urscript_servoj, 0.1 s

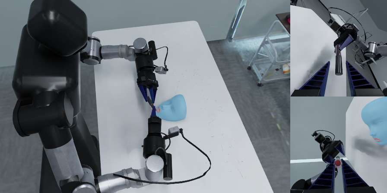R joints -15 -38 8 -88 -124 69 -94, 363 -80 214, 26 96 -7, 2 -8 -100, 17. L joints -25 19 -6 -88 97 79 122, 352 -30 210, 1 -99 -16, -70 -12 70, 44. Camera 230 -629 1144, 9 55 -83, 99 -16 0
servoj([-0.2651, -0.6545, 0.1441, -1.5347, -2.1584, 1.2036, -1.6332]) # right
rq_move(213) # right
servoj([-0.4389, 0.3374, -0.1002, -1.5352, 1.6993, 1.3770, 2.1323]) # left
rq_move(147) # left

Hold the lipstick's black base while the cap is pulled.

rq_move(255) # right
servoj([-0.4416, 0.3339, -0.1031, -1.5290, 1.6972, 1.3751, 2.1333]) # left
rq_move(148) # left
